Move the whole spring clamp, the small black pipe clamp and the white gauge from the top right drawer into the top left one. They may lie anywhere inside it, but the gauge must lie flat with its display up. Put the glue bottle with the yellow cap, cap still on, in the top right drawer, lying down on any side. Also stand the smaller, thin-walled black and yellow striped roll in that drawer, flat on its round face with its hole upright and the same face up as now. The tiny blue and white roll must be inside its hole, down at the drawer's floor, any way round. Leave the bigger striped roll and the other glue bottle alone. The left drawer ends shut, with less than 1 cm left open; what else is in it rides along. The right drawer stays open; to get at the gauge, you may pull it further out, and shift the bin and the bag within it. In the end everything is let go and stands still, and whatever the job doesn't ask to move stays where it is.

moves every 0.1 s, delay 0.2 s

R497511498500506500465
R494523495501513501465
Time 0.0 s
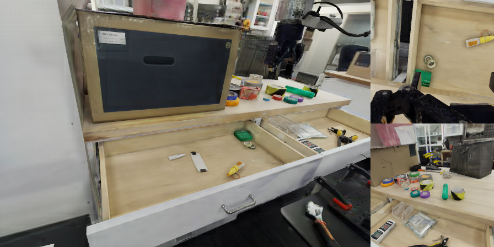C528 R583532401512599498416509446085e656426323

R489544491502525502468
R484562487503534503479
R480575484503541503489
R479581482503545504500
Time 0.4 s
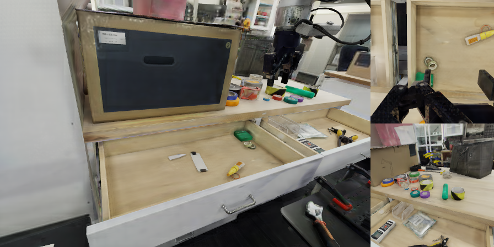C528 R582538400511599498409509459057e654427325

R478583483503547504500
R478583484503548504500
R477581484503547503500
R475580482503547503500
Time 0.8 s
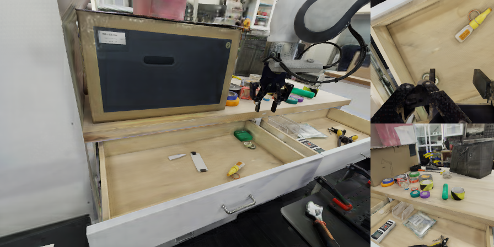C528 R576561394506600497400506503050e648429334

R475571482503542502500
R476563484503538502500
R480548489502529501500
R483535494502522501500
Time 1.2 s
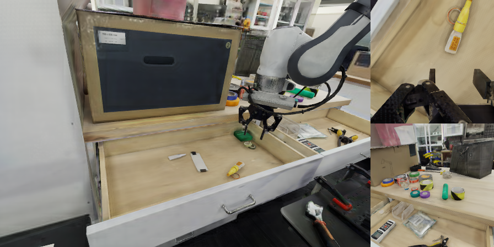C528 R569584388502600498411502546050e638435346

R487520501502514501500
R491509506502508500500
R494503508502504500500
R495501509
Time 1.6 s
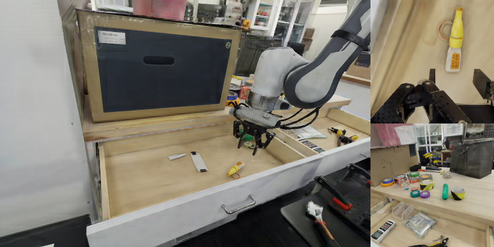C528 R566595383500600498424501565050e630440351

R496500508
R497501506
R497501504
R498502502
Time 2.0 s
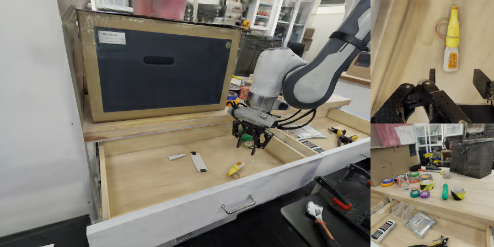C528 R565595385500600499425501566050e630440352

R498502501
hold
hold
hold
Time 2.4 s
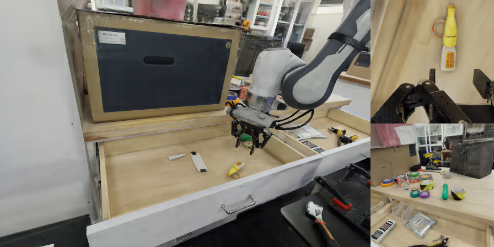C528 R564595385500600500425500567050e629441352

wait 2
R500511500
R500523500
R500531499
R499535499
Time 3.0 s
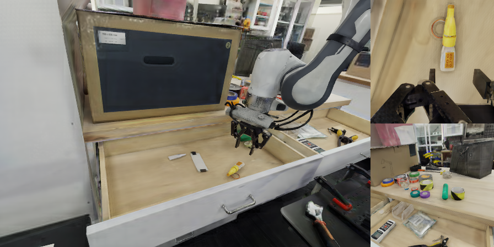C528 R564596386500600500425500566050e628442353

R498534499
R497532500
R497527501
R497523501
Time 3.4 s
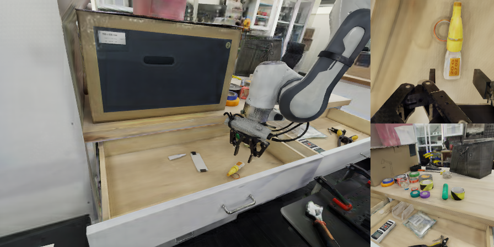C528 R565605385500600500425500566050e623447356

R497517502
R497513501
R497509501
R498507501
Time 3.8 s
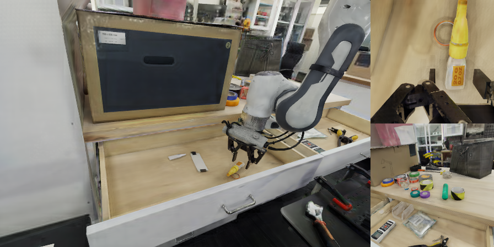C528 R565612385501600500425501566050e619451359

R498504501
R498502501
hold
hold
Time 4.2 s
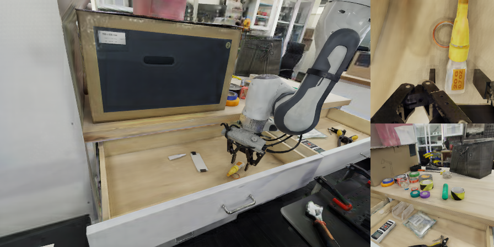C528 R565614385501600500425501566050e617453359

R499500500500500500460
R500500500500500500460
R500500500500500500460
R500501500500500500464
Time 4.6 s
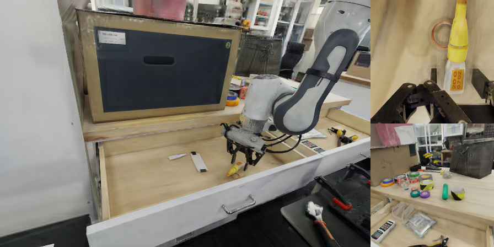C528 R564614385500600500425501566042e617453359

R500500500500500500473
R500500500500500500474
R500486500500500500474
R500473500
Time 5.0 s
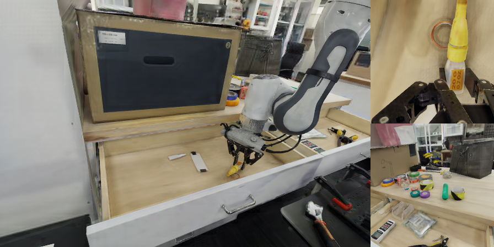C528 R564614385500600500425500566027e617453359

R500453499
R502436498
R506435495
R511441493
R515460491
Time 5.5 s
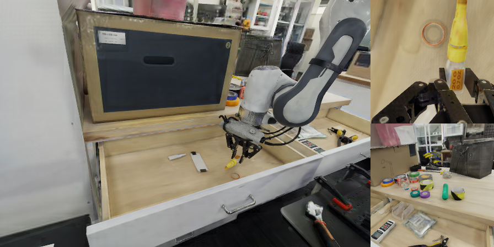C528 R561605387499600502425498566027e621449357

R516476490497499498490
R516488489497499498490
R514493490497499499490
R512494491497499499490
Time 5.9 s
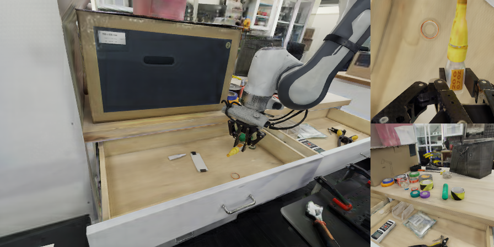C528 R561594388499600503426497567027e627442352

R510493492497499499490
R509493494
R506493496
R504495497
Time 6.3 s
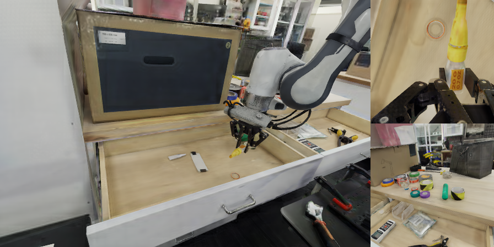C528 R563594386500600501426499567027e628441351

R502498498
hold
R499502500
R498502501
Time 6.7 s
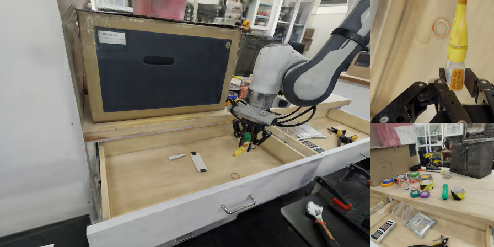C528 R564592385500600500425500566027e630439350

R498502501
R498502501
R498502501
R498502501
R498502501
R498502501
R498502501
R498502501
R498502502
R498502502
R498501502
hold
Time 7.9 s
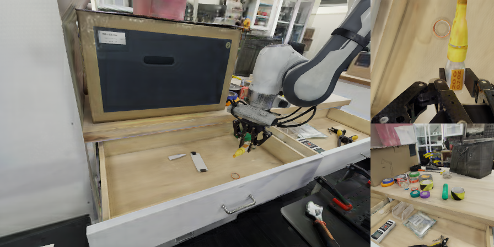C528 R565593385500600500425500566027e630439350

hold
hold
R512495506
R524490511
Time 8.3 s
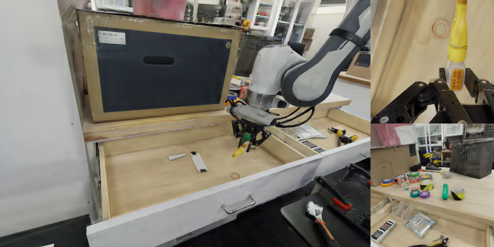C528 R564593385500600500425500566027e630440351

R547482521
R567474527
R584470531
R593468531
R597472530
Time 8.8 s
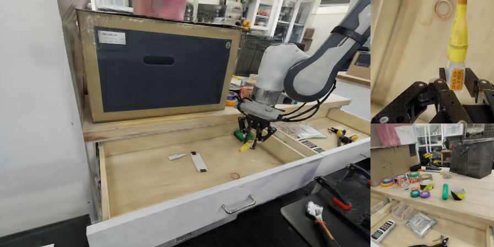C528 R574591393500600499426501567027e635438351

R597476528
R595483527
R593488526
R592492526
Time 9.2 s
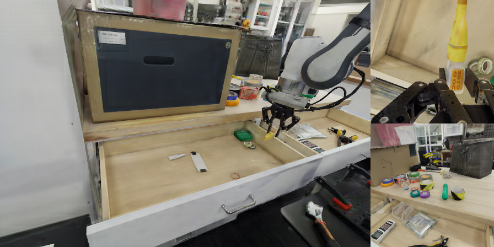C528 R600585406500600500426500567027e647433347

R590494527
R589495528
R587495529
R585495531
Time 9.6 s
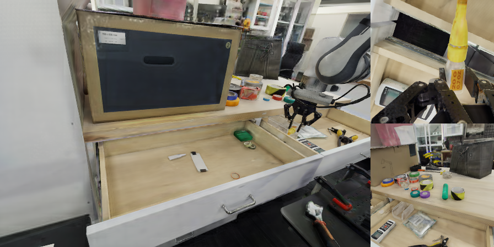C528 R628584416501600500426501567027e655431347

R584495534
R584497536
R584500537
R583508538
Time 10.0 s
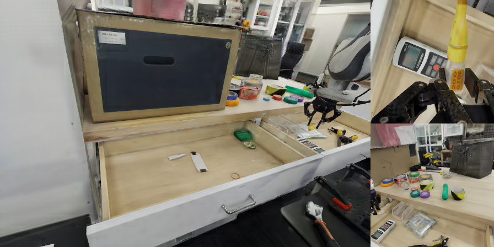C528 R654582426500600501426500567027e661432349

R582515538
R569532533
R557547529
R538561521
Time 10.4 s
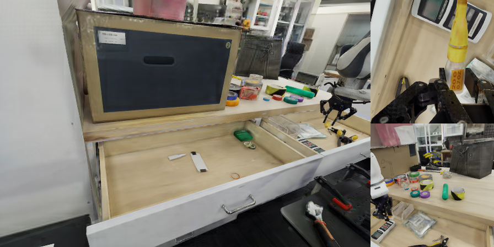C528 R679583437500600502426499567027e666435356

R524569517
R511564514
R504556511
R501541510
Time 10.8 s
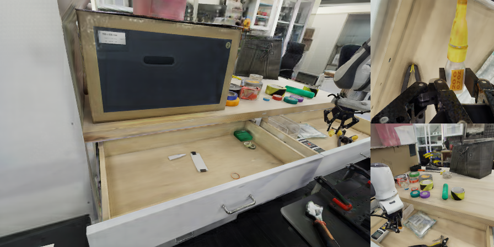C528 R692598441500600499426501567027e670444370

R501528509
R502517508
R502510507
R502506506
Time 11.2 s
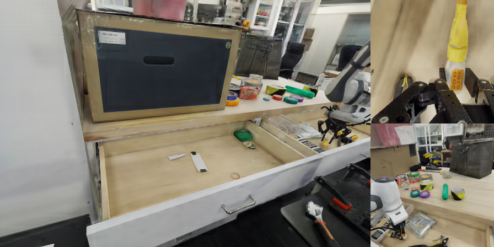C528 R692611442500600498425502567027e671453380

R502505506
R502503505
R501502505
R501501504
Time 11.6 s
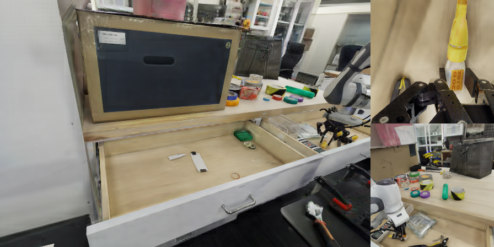C528 R692613442500600498425502567027e672455381

R501501504
R501501504
R501501504
R501501503
hold
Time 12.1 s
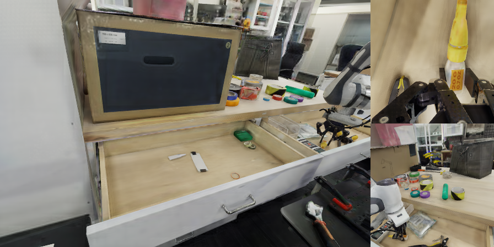C528 R692614443500600499425501566027e672456382

hold
hold
hold
hold
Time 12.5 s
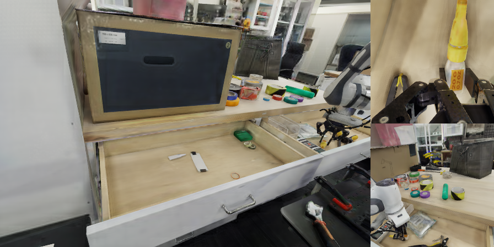C528 R692614444500600500425500566027e673456382

R500500498500500500524
R500500498500500500524
R500486498500500500524
R500472499500500500515
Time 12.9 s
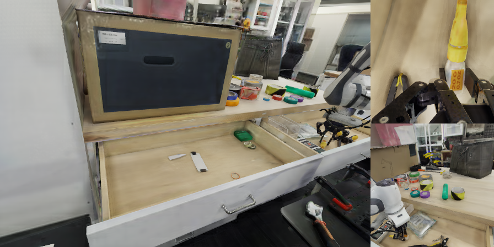C528 R692614444500600500425500566031e673456382

R500445499500500500506
R499421497
R513408496497501500500
R526404495495502500500
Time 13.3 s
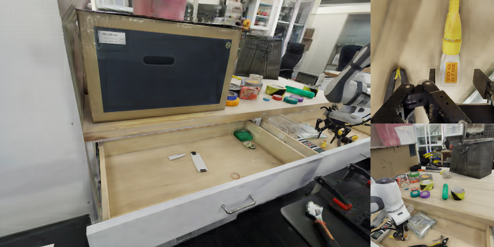C528 R693609446500600502425499566050e673453379

R550432499493504500500
R570461504492506500500
R575495507491506499528
R573519509491506499528
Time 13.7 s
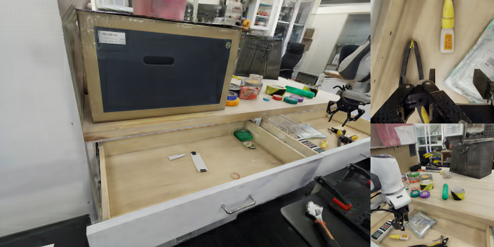C528 R701586449498600501427498569050e673443368

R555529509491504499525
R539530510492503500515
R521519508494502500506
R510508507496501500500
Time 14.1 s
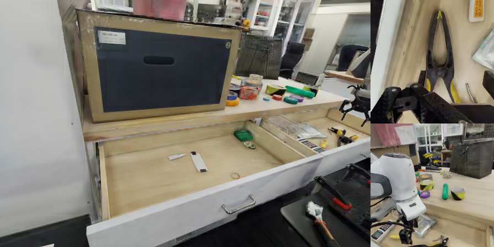C528 R720588450498600496432502573076e679447372

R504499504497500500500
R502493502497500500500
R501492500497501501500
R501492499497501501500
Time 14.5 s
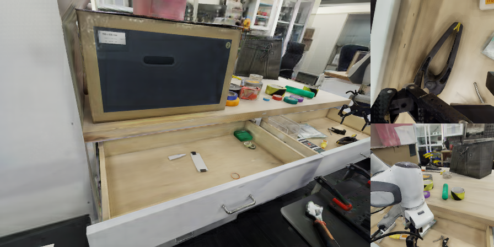C528 R724594452499600494432504573079e681453377

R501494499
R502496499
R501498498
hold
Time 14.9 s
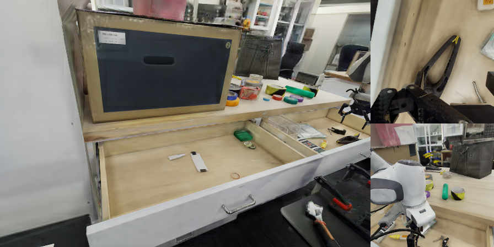C528 R724592453498600492432504573079e681453377

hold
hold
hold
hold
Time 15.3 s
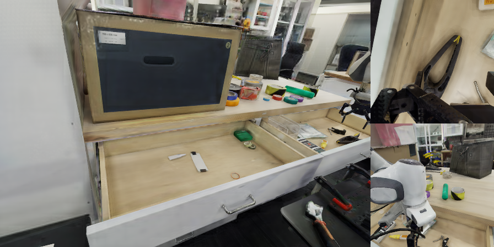C528 R724592452498600491432505573079e681453377

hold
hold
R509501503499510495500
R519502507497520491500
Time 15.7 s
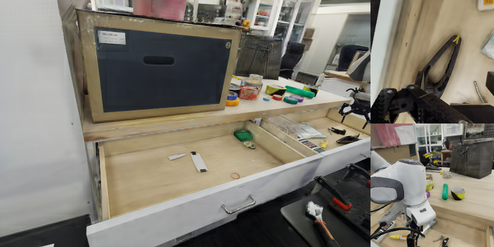C528 R724592452498600491433505574079e680453377

R529504512496531487500
R537507516495537483500
R535514515495531485500
R531520512495522488500
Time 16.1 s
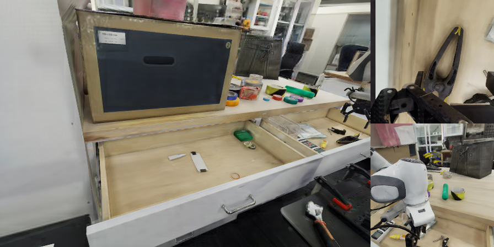C528 R728591453503599489451510587079e678454379

R523527507496512492500
R519531503497506495500
R515532500498502496500
R513532500
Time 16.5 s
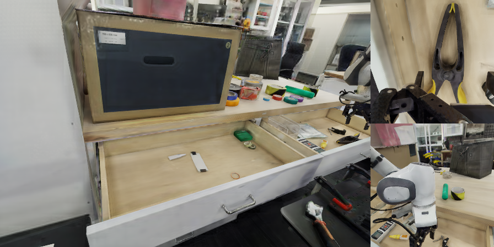C528 R735595455509598485474517595079e676461385

R512532501
R512532501
R511530502
R510527503
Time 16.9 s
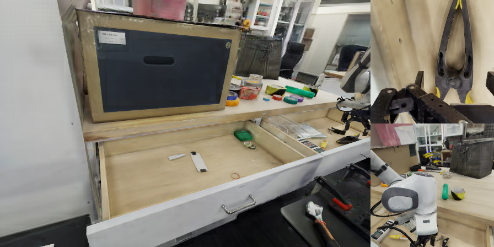C528 R736603453511598482476520595079e677466388

R509522505
R507518507
R505515508
R504513508503500501500
